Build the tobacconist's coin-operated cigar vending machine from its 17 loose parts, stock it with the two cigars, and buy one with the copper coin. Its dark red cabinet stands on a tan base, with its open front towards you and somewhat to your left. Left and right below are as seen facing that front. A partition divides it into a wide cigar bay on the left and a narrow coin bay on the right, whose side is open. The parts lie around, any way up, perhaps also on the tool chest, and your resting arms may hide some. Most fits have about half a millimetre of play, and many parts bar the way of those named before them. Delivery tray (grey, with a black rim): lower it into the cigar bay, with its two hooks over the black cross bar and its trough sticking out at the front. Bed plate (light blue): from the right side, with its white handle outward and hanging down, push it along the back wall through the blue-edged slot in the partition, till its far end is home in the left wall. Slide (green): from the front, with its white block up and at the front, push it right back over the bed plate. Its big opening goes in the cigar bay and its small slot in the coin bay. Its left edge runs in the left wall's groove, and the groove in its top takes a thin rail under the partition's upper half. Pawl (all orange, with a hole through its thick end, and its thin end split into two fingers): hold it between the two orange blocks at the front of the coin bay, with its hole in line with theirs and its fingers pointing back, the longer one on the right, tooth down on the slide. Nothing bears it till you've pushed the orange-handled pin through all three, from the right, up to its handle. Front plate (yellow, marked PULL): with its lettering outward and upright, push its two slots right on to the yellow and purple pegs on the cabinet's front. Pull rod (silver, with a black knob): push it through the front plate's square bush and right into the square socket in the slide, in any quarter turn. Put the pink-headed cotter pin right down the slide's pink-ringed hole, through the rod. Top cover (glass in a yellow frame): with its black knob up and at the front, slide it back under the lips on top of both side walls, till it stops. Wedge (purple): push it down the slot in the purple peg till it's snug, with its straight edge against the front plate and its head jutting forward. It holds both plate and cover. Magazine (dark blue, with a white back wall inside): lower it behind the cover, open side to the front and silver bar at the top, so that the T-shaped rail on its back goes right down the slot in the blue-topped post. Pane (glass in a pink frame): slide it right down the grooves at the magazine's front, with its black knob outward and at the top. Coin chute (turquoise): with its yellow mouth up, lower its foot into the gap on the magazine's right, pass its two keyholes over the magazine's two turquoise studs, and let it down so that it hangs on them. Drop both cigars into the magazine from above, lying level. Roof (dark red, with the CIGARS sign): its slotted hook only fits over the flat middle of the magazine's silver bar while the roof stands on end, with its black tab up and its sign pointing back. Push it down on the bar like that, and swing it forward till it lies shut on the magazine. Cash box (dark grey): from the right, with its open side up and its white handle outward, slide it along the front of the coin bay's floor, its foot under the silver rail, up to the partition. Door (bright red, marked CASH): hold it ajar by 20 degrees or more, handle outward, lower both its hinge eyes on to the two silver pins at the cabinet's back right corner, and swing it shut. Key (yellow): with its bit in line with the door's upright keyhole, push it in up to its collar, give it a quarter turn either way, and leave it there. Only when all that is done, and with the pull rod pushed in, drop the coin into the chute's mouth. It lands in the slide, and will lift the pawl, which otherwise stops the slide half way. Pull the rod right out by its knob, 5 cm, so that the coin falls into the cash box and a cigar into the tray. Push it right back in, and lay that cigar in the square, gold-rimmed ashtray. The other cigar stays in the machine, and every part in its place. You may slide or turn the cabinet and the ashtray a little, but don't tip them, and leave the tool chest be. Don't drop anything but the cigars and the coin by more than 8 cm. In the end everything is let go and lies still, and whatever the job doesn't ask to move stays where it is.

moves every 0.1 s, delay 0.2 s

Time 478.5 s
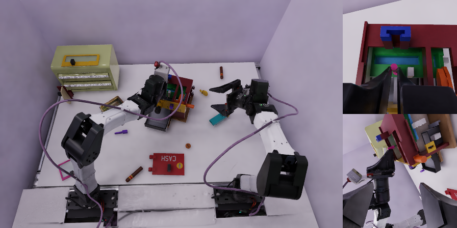C560 R552684379440548564518586453075 L501696405526539588596499472010

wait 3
L501501499
L501502499499501500491
L501503499
L501504499498501500491
L502505499
L502507499
L502508498497501500491
L502508498497501500491
L502506498
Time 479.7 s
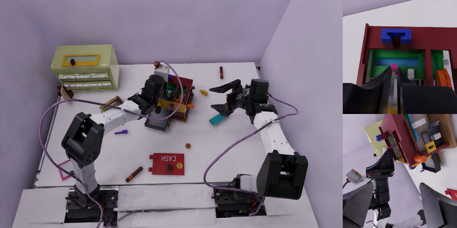C560 R552684379440548564518586453075 L501697406526538589596500472010

L502505498
L502505498
L502505498
L502505498
L502504498
L502503498
L502501499
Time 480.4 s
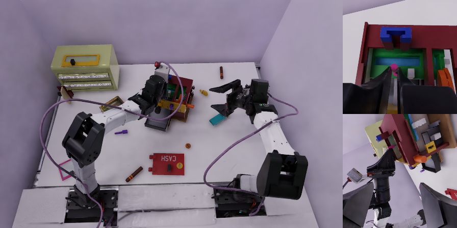C560 R552684379440548564518586453075 L501698406525539588596500472010

L502499499
L502498500
L501498500
L500498501
L500498500
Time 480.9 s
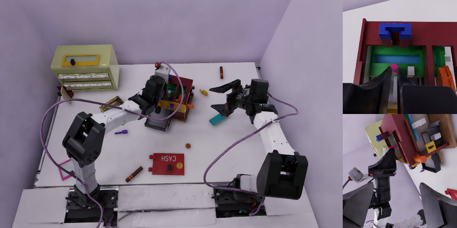C560 R552684379440548564518586453075 L501698405526540588596500472010

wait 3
L500499500
L501500500
L501501500
L501502500
L501502500
L501503501500500501491
L501504501
L501504501
L500505501
L500506501
L499506501
L498507502500500500491
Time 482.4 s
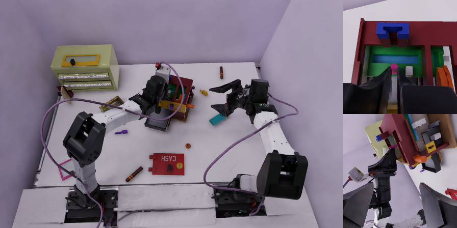C560 R552684379440548564518586453075 L501699405526541587596500471010

L498508502
L498509502501500499491
L497509502
L497509502
L496510501
L496510500
